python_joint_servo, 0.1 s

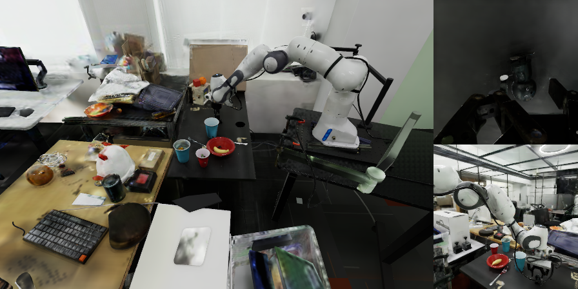R joints -16 76 1 -66 -1 143 -44, 690 -178 26, 0 1 -100, -48 88 1, 54. Camera 201 1063 926, 28 -71 -64, -93 -37 0
arm.servo_j([-0.276, 1.335, 0.021, -1.147, -0.018, 2.491, -0.772])
arm.gripper.move(0.054)

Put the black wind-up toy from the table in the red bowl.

arm.servo_j([-0.274, 1.381, 0.019, -1.080, -0.020, 2.477, -0.776])
arm.gripper.move(0.050)
